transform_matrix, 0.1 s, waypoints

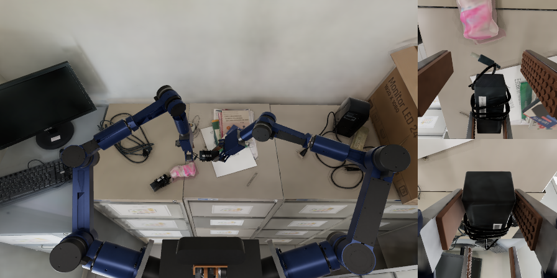R 439 -20 142, -1 57 -82, -100 0 0, 43. L 435 86 163, 0 -9 -100, 100 2 0, 62. Camera -91 -1 1134, 53 1 -85, 1 -100 -1
right matrix: 0.001 -1.000 -0.006 0.439 -0.821 -0.004 0.571 -0.020 -0.571 0.004 -0.821 0.142; gripper: 0.043
left matrix: -0.017 1.000 0.004 0.435 0.996 0.017 -0.088 0.086 -0.088 0.003 -0.996 0.163; gripper: 0.062

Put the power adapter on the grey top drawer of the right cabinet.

right matrix: -0.002 -1.000 -0.013 0.449 -0.822 -0.006 0.569 -0.044 -0.569 0.012 -0.822 0.142; gripper: 0.000
left matrix: -0.094 0.995 0.020 0.424 0.990 0.096 -0.106 0.110 -0.108 0.010 -0.994 0.161
